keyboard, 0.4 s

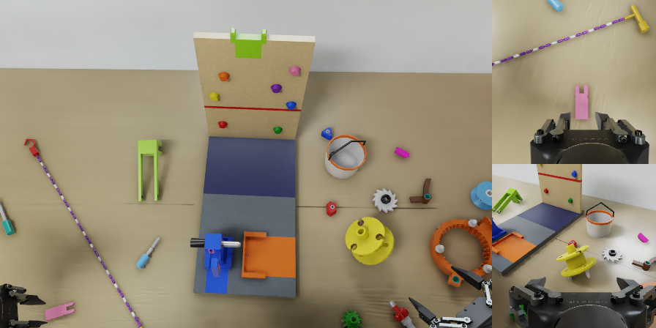R 338 775 143, -44 58 69, 85 2 53, 103. L -414 879 100, 25 97 7, 30 0 -95, 38. Camera 913, 0 90 45, 100 0 0

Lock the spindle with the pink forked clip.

L> d3 f9 w1
